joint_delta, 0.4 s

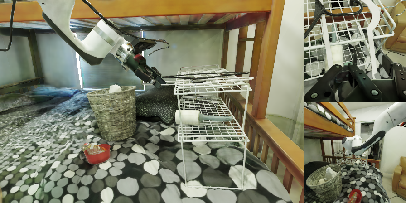R joints 16 24 9 -95 -62 106 -68, 688 84 351, 33 -74 -58, -89 -45 6, 51. Camera 222 -480 511, 57 76 -30, 80 -60 -1

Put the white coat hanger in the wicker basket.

R496489500482498508513501
